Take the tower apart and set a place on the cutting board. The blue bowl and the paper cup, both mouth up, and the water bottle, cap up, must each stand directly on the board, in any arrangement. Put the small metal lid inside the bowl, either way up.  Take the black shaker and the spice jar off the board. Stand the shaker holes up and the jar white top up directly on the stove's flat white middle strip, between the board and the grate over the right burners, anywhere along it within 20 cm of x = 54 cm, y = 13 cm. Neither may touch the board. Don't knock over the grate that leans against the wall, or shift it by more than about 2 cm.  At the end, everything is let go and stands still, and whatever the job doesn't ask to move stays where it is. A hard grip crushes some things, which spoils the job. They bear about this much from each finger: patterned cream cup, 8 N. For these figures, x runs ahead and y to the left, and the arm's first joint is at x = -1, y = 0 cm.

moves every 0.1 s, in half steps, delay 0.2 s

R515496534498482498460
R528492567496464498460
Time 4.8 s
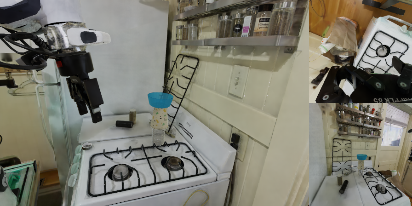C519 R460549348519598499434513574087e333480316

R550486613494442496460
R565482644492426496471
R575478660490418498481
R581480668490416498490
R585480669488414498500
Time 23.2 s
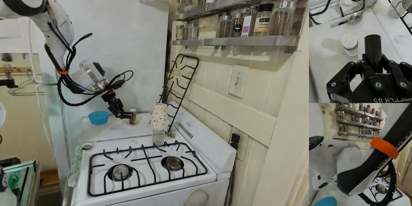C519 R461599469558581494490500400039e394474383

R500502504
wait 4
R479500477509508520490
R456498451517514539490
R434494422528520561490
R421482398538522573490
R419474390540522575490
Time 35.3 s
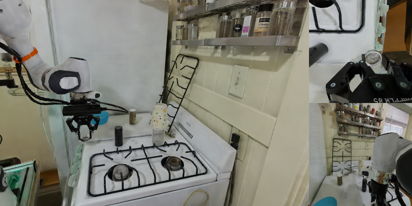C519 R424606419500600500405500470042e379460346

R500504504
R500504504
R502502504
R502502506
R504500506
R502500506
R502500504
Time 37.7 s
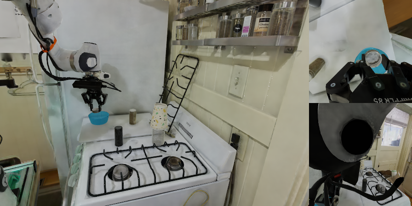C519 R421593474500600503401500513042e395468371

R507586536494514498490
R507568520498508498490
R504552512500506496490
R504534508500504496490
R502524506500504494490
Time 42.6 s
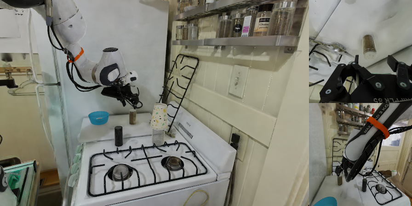C519 R468587477520590537411501546070e405469369

hold
hold
hold
hold
hold
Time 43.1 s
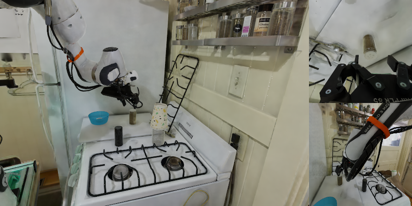C519 R469587477520590537412501547070e406470370

R504526510
R509552518
R513572528
R519584537
R521578541
R521566543
R519552541
R519540537
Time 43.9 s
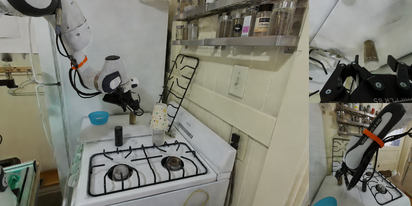C519 R469599479519591537411500545070e410474375

R515528532
R513518526
R511512522
R509508518
R509506518500502498460
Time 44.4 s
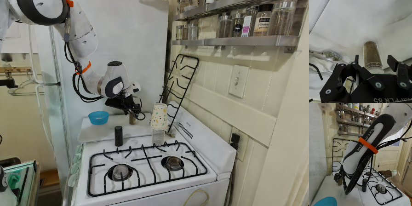C519 R471603481519591537411500545070e413478379

R506508514500502500460
R504506510500502500460
R504506504500502500460
R502502502500502500460
R498502498500500500460
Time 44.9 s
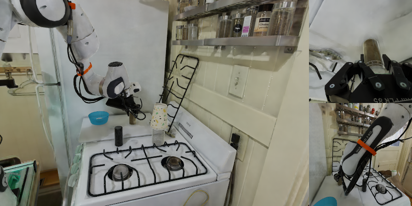C519 R472604484520591537411501546044e414479380

R498502498500500500460
R498502498500500500460
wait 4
R498480496
R498458496
R498438496
R498420496
R496430494
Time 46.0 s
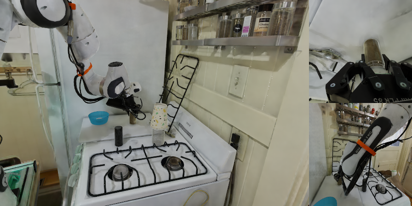C519 R472603484521590538411501546044e413478380

R494446490
R494464488
R494478488
R494482488
R494482488
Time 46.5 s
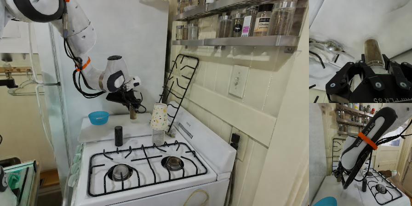C519 R472596485522590538411502546044e411476378

R496482490
R496484490
R498490492
R498496494
hold
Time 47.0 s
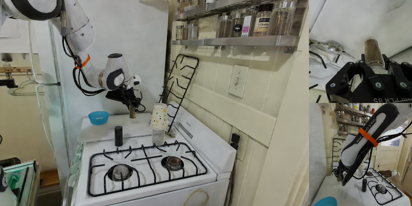C519 R472594484520590537412500547044e411475376

R500504500
R502504502
R502502504
R502502504
R502502504
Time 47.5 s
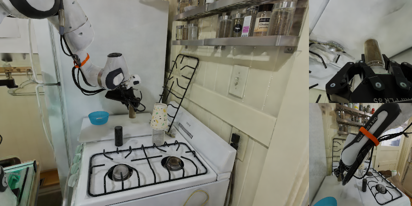C519 R471594483520591537411501546044e410474375

R502502504
R502502504
R502502504
R511504468500506500490
R522504431500512500490
R532506381500520500490
R539502343502524498490
R538498321502526498490
R534494311500526498490
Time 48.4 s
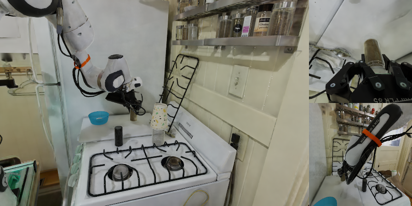C519 R476596472522591535415499553044e410472371

R528494319500526498490
R521494331500526496490
R508514384502518496490
R498536430502510496490
R491544470
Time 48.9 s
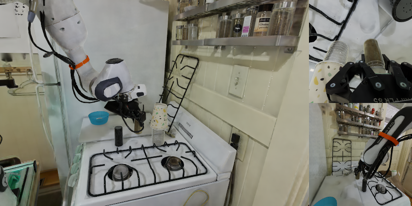C519 R484598440528591531425500567044e407467362

R494544492
R500540502
R504534506
R504522506
R504512508
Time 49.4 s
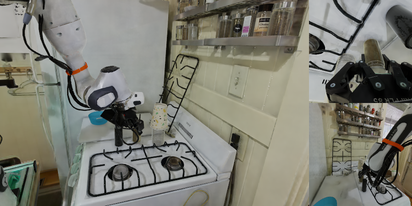C519 R483605435528591530427500568044e409468362

R506504508
R504502508
R504502508500498498530
R504502508500498498530
R504502508500498498530
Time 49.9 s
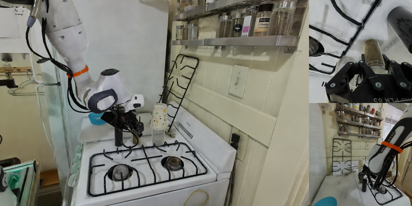C519 R483607435528591531427500568044e410469363

R504502506500500500522
R504504504500500500513
R502502502
hold
hold
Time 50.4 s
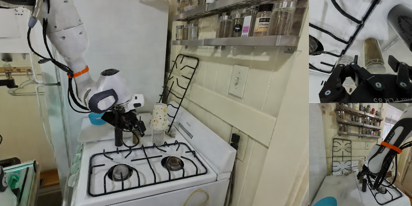C519 R483607436529591531426501568073e410469364

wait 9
R492466488
R481434481
R485420476506498500514
R485420466508496500514
R487440458506494498511
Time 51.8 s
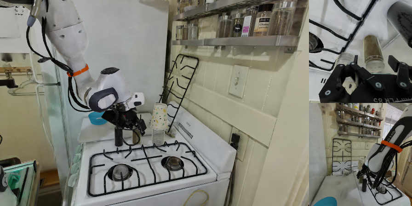C519 R483602437530590533426500568076e408468362

R493450452506490496500
R491458456508488496500
R489466466508488498500
R497468466512484498500
R507466476520480495500
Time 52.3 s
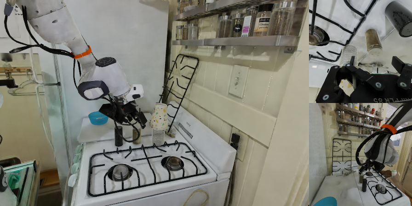C519 R483592431531587539425497566087e400464356

R516458488528480489500
R532444485542472485500
R534440489541472483500
R553420472557464476500
R565404460571458470500
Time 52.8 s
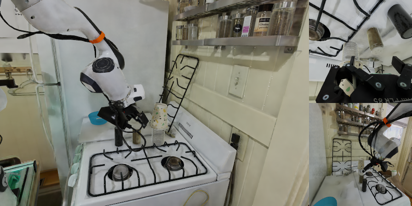C519 R486586426527576559416489553087e395462352

R573394456583454465500
R578392450589454463500
R580402484591454463500
R583414519591450463500
R580434568589450465500
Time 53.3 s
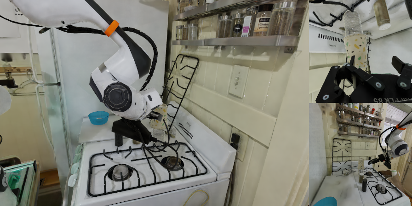C519 R497568419516538591404486523087e402464345

R579450598587450467500
R564476616563466476500
R548494625542480485500
R529498595524492489500
R516486564514496492500
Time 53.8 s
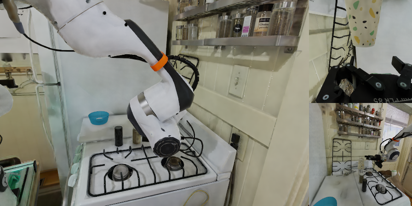C519 R506561432494495600400496493087e429476336

R517478529508500492500
R520478511506504492500
R518480505506504494500
R512484506504504496500
R508488506504504496500
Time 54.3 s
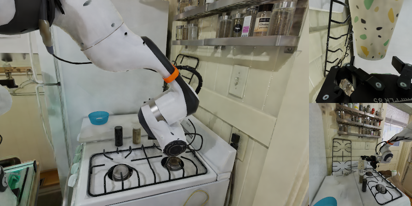C519 R507561439490491599401499490087e437482337

R506490506504504498500
R504494504
hold
hold
hold
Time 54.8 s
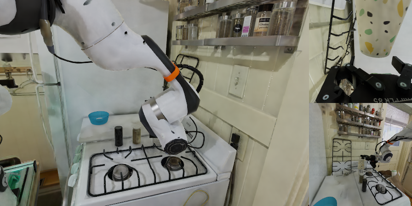C519 R508559440491489599400501491087e437482337

hold
hold
hold
hold
hold
hold
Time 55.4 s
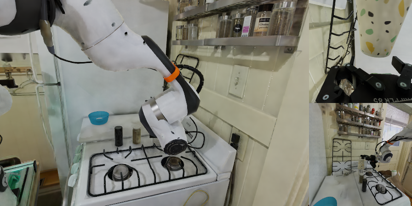C519 R509559440492489599400500492087e438483336

R498524500
R498546502
R498564504
R498576506
R498558506500498498485
R502536504500496498485
R504516504498496498487
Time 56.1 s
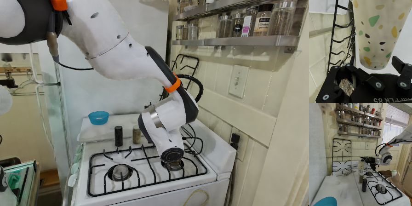C519 R508568440494489599400500493084e441486336

R504506504498496498500
R502502504496494496500
R502504504496494496500
R500504502496494498500
R498506502
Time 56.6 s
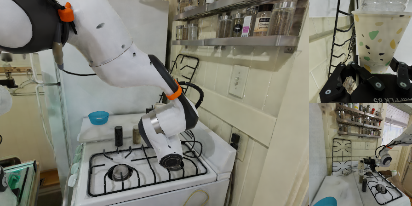C519 R509569440494488599400500494071e443488335

R496504500
R496502500
hold
R500516498
R500536498
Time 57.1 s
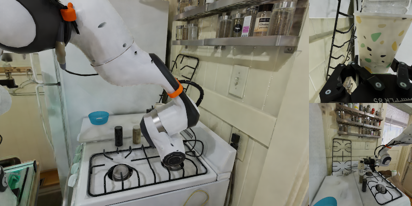C519 R509570441491490599400502492071e443489336

R500542498
R500540500
R502532502
R502526502
R502522502504502494500
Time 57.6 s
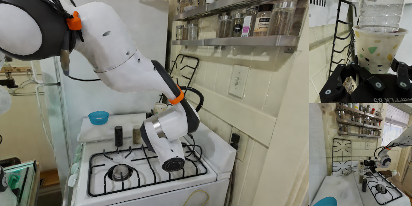C519 R508577440491490599400498491071e445491336

R500526502502502494500
R498526500
R498524500
R496524500
R496524500
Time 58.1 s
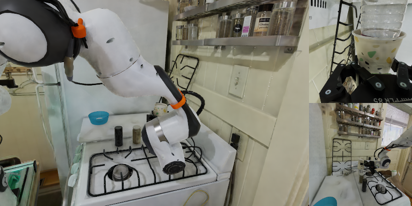C519 R509577441491488599400499491072e447493336

R496524500
R496524500
R496524500
R496522500
R496522500
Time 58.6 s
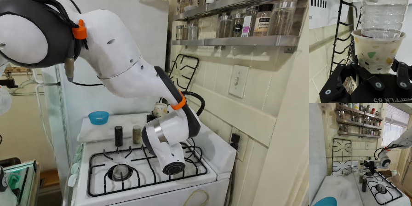C519 R509577441491488599400500491072e447494336

R496522500
R496522500
R496522500
R496522500
R496522500
R498522500
R498522500
R498522500
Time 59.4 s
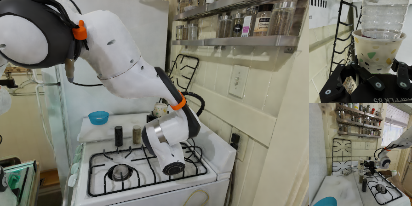C519 R509577441491488599400501491072e446492336

R496522500
R496524500
R496524500
R498524500
R498524500
R498524500
R496504500
R496484500
R496454500
R496424500
R496384500
R494352500
R492332498
R488326494498504504500
R486338488500504506500
R484354487500504506500
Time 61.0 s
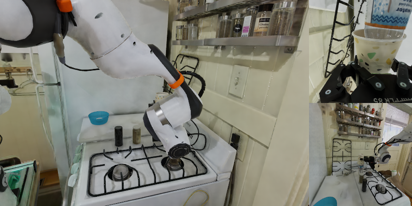C519 R511558442489490599401503489072e439484338

R484398487502506508500
R484434489502506508500
R484462489504506508500
R488476490506504508500
R492478490506504508500
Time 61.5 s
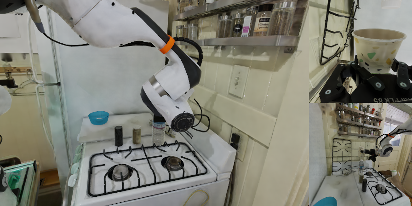C519 R510542442489492599401504489072e429475339

R494474492506504506500
R494476492504504506500
R494482494
R494488498
R496494500
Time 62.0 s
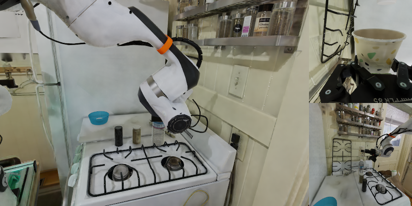C519 R509540441491489599400501491072e427474339

hold
hold
R502504502
R502504502
R504502502
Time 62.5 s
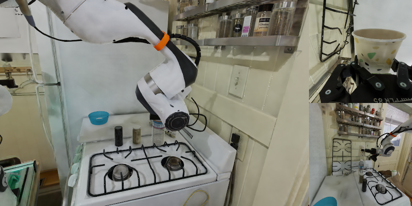C519 R508539441492489599400500492072e425473339

R504502502
R504502502
R504502502
R504502502
R504502502
R476496505495498522500
R446488510491496546500
R414486515484494573500
R386486516479492587500
R374494512475492595500
R370504508473496597500
R374520506471500599500
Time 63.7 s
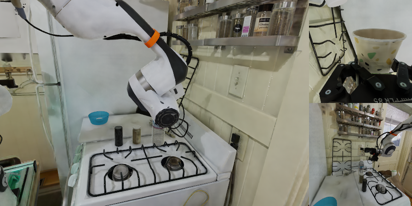C519 R497538444490492599410459488072e417469342

R376534506469506599500
R382552506467508599500
R384564506467510599500
R388576505467510599500
R392582505467510599500
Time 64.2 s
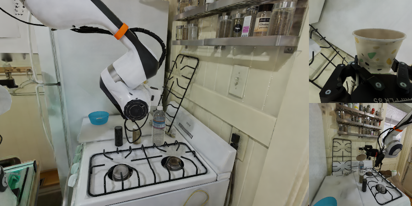C519 R476545447492502600453412498072e400463347

R396586505467510599500
R398586507469510599500
R398586507469510599500
R398586509471510599500
R400586509471510599500
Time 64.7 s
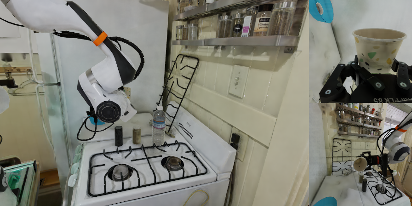C519 R457561449491515598516403516072e391461351

R400586511471510599500
R402586513471508601500
R402588515471508601500
R404590517473510603500
R404592517473510603500
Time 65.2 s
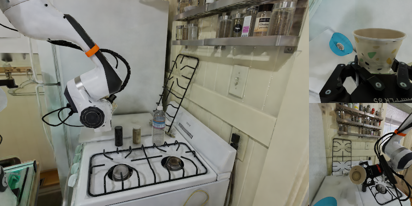C519 R439576450484525595570435529072e392462353

R408594517475510601500
R413594519475508597500
R438590516482506569500
R463588517489504542500
R487574516495502522500
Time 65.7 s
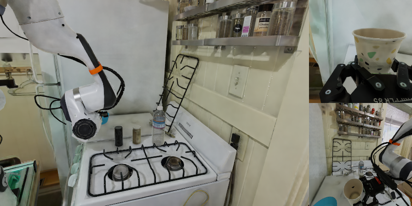C519 R422592451473527593595489530072e406466354

R498564516498500512500
R502554514
R502546510
R498534508
R496524506
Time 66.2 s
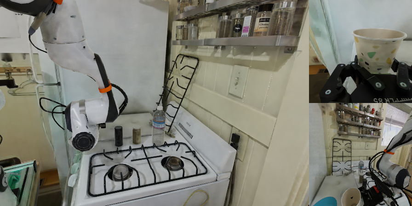C519 R421602453473526593596500528072e421472355

R494516504500494496500
R494512502498494496500
R494510502498494496500
R494508502498494496500
R494508502500494496516
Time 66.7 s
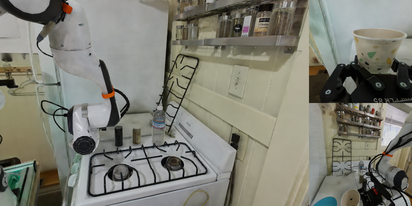C519 R421604453473525593596501527072e425475356

R496506500500496496516
R498506498500498498513
hold
hold
hold
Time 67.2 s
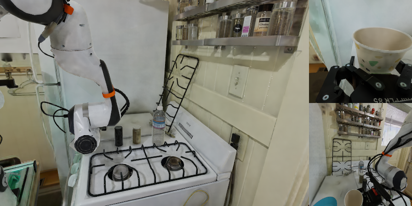C519 R420605454472526592595499530087e426475356

hold
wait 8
R509486470
R518472439
R529458407
R535446387
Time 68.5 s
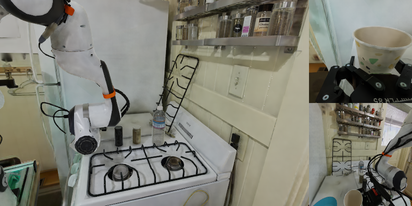C519 R421605452471526592595498531087e424474355

R534428369496498502500
R532416359494492502500
R535404353490486500500
R539398351488484498500
R564404362488484498500
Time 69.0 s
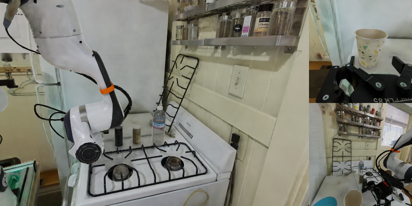C519 R429596430467525591594497535087e415468347

R584414375488482498500
R617438410488482498500
R646458439490480500500
R663476467492480502500
R674490483496480506500
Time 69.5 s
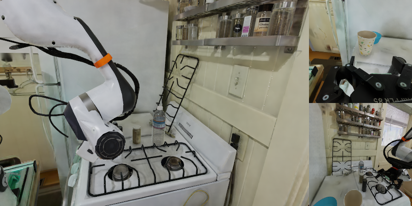C519 R446582407458534584589495546087e405464342

R680500488498480508500
R684506490498480508500
R686508500498478508500
R686506512496476506500
R681506540496476506500
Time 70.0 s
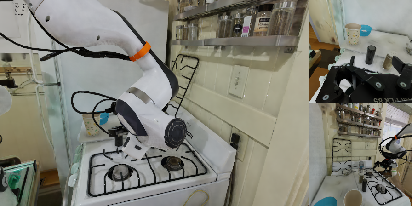C519 R477580402450539577583495556087e424473337

R676506567494474506500
R661506597492474504500
R648508619492472504500
R620508622492476504500
R598508619494480504500
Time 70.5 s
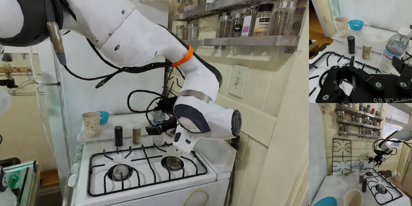C519 R506580412440542568574496567087e445492339

R567504580496486504500
R541502545498492504500
R525496517
R516490506
R508488506
